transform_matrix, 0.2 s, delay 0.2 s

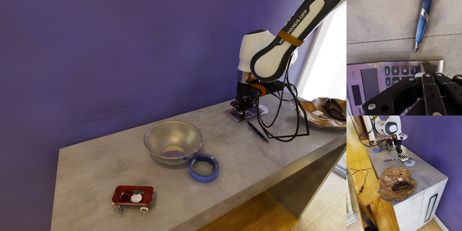R 555 163 26, -1 -6 -100, 15 99 -6, 0. Camera 143 754 443, 74 -42 -53, -51 -86 -3
matrix: -0.989 0.149 -0.007 0.555 0.149 0.987 -0.058 0.163 -0.002 -0.058 -0.998 0.026; gripper: 0.000

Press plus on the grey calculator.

matrix: -0.988 0.152 -0.007 0.575 0.153 0.987 -0.054 0.161 -0.002 -0.054 -0.999 0.047
